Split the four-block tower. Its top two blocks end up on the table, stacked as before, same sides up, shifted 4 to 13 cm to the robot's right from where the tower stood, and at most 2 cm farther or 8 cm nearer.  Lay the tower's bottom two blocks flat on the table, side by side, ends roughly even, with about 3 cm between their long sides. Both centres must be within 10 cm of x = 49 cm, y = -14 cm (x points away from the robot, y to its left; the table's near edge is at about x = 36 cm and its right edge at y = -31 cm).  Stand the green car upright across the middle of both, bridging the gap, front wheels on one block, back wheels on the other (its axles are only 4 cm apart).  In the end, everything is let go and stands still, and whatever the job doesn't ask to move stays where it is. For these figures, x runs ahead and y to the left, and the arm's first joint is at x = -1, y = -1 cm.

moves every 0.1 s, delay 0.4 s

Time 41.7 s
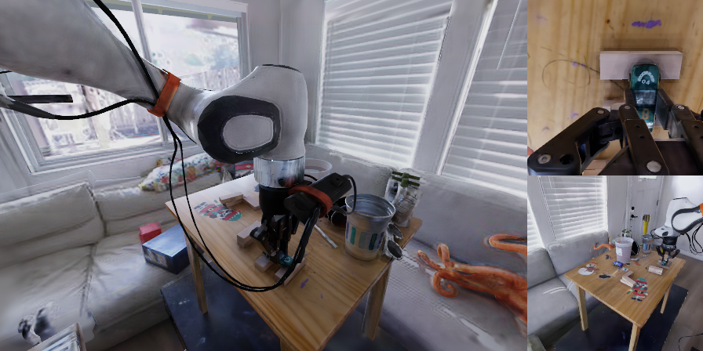C523 R505585337500600500434500425025e405479284

hold
R499499501500499500540
R499499501500499500540
R499488501500500500540
R499478501500500500540
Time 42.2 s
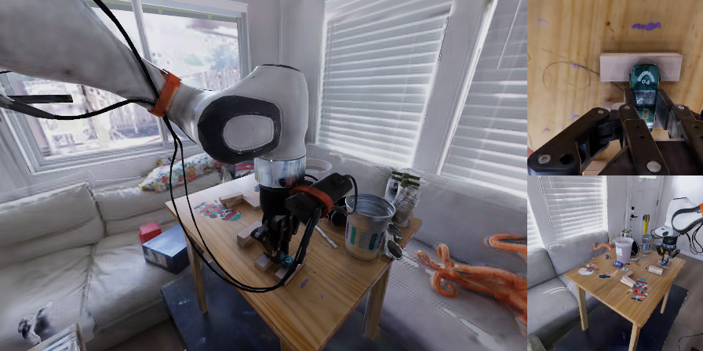C523 R505585337500600500434500425025e405479284

R499460501500500500540
R498447500499500501533
R497446500499500502524
R497451501499500502514
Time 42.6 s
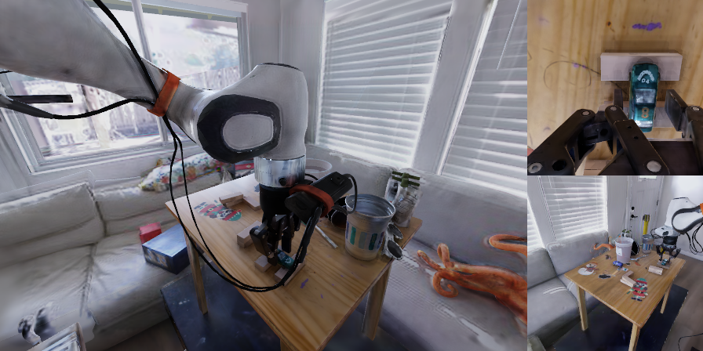C523 R506583337501600501434501425054e404479283

R497469502
R497485502
R497496502498500503500
R497500502498500503500
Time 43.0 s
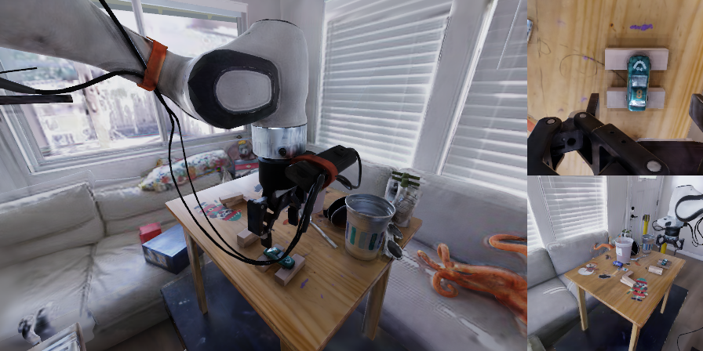C523 R506569336502600501434502425088e400479281

R497500503498500503500
R498500503498500503500
R499500503
R501501503
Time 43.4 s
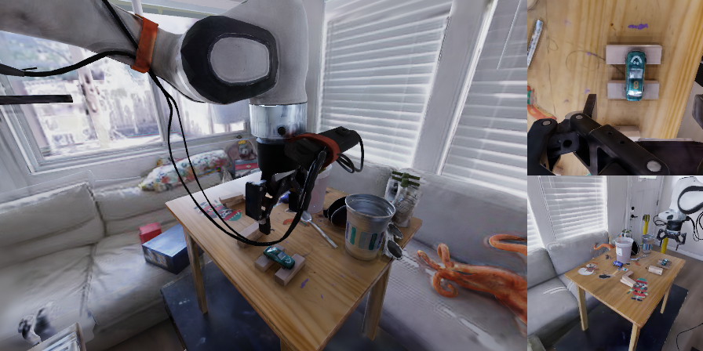C523 R506565336502600501434502425088e399479280

R502501502
R502501501
hold
hold
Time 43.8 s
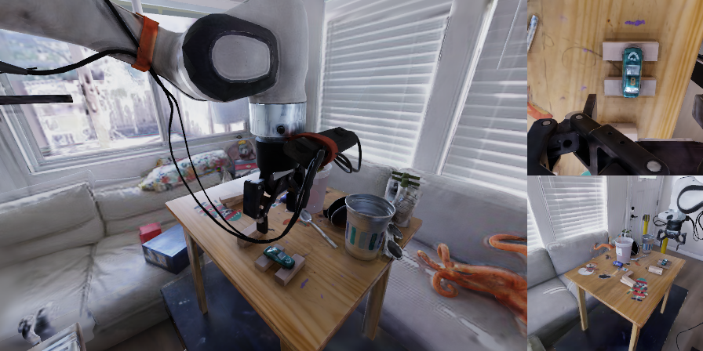C523 R505565337500600500435500424088e400479280

hold
hold
hold
hold
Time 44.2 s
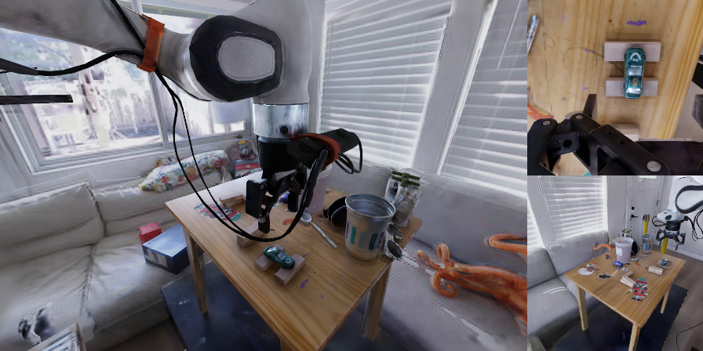C523 R505565337499600499435499424088e401479281

hold
hold
hold
hold
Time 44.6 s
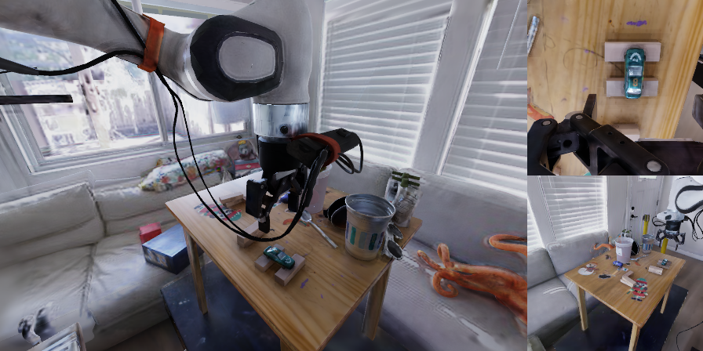C523 R505565337499600499434499425088e401479281

hold
hold
hold
hold
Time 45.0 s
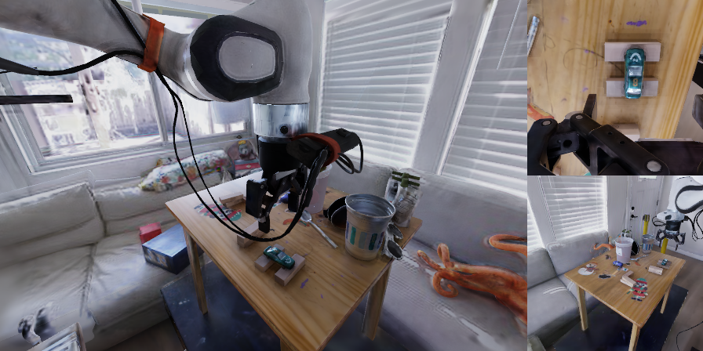C523 R505565337499600499434499425088e401479281

hold
hold
hold
hold
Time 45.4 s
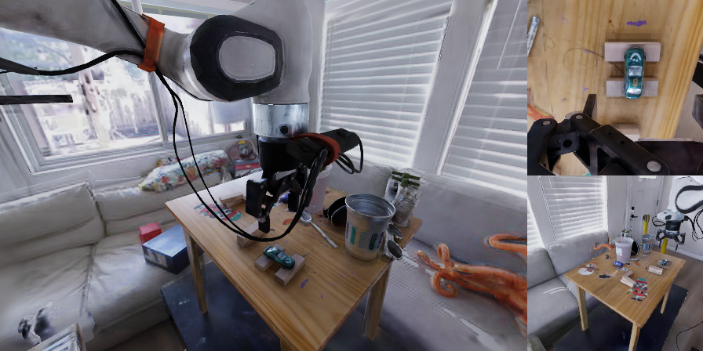C523 R505565337499600499434499425088e401479281

done
